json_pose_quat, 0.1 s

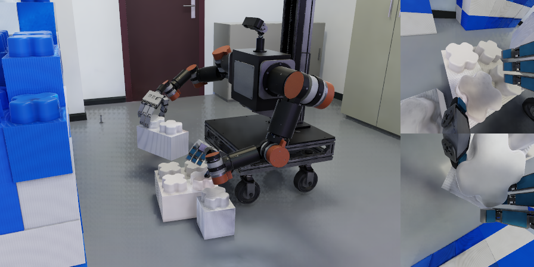R 498 -426 354, 11 -29 -95, -93 -38 1, 66, tips -99 -40 148, -130 -155 145, -99 -167 142, -36 -123 114. L 378 142 244, 50 -2 -87, 18 -98 12, 116, tips -103 43 145, -141 181 139, -111 195 139, -79 207 138. Camera 943 1677 1041, -32 -88 -34, -94 34 0
{"right": {"position": [0.498, -0.426, 0.354], "rotation": [0.091, 0.820, -0.549, 0.129], "gripper": 0.066, "thumb": [-0.099, -0.040, 0.148], "index": [-0.130, -0.155, 0.145], "middle": [-0.099, -0.167, 0.142], "ring": [-0.036, -0.123, 0.114]}, "left": {"position": [0.378, 0.142, 0.244], "rotation": [0.038, 0.961, 0.102, 0.254], "gripper": 0.116, "thumb": [-0.103, 0.043, 0.145], "index": [-0.141, 0.181, 0.139], "middle": [-0.111, 0.195, 0.139], "ring": [-0.079, 0.207, 0.138]}}

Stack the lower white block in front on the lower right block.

{"right": {"position": [0.495, -0.426, 0.303], "rotation": [0.091, 0.821, -0.550, 0.125], "gripper": 0.056, "thumb": [-0.100, -0.040, 0.148], "index": [-0.131, -0.156, 0.145], "middle": [-0.100, -0.168, 0.142], "ring": [-0.036, -0.123, 0.113]}, "left": {"position": [0.378, 0.142, 0.245], "rotation": [0.038, 0.961, 0.102, 0.253], "thumb": [-0.103, 0.044, 0.145]}}
